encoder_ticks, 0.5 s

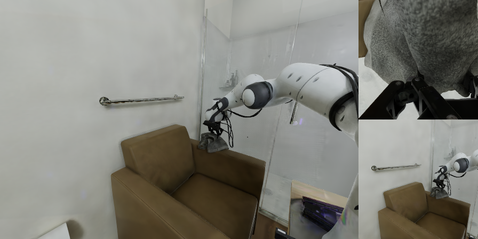R joints -32 65 -10 -60 0 140 61, 649 -545 31, 12 -30 -94, 99 -5 15, 50. Camera 195 455 399, 64 -74 -21, -75 -66 2
1686,2785,1934,1364,2044,3637,2737,50

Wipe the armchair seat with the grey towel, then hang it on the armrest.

1687,2699,1919,1192,2029,3636,2710,15
